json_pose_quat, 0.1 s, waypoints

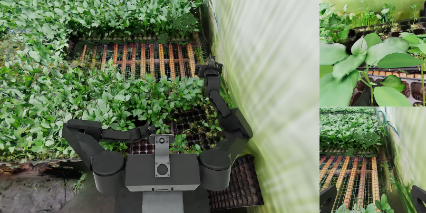R 604 -271 409, 98 -1 -21, -1 -100 1, 99. L 320 -4 150, 33 -90 -30, -93 -26 -24, 2. Camera -184 8 1218, 53 -1 -85, -2 -100 -1
{"right": {"position": [0.604, -0.271, 0.409], "rotation": [0.006, 0.779, -0.003, 0.628], "gripper": 0.099}, "left": {"position": [0.320, -0.004, 0.150], "rotation": [0.275, 0.596, -0.542, 0.525], "gripper": 0.002}}

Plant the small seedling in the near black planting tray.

{"right": {"position": [0.605, -0.272, 0.410], "rotation": [0.005, 0.779, -0.003, 0.627]}, "left": {"position": [0.315, 0.002, 0.143], "rotation": [0.276, 0.601, -0.540, 0.521], "gripper": 0.000}}
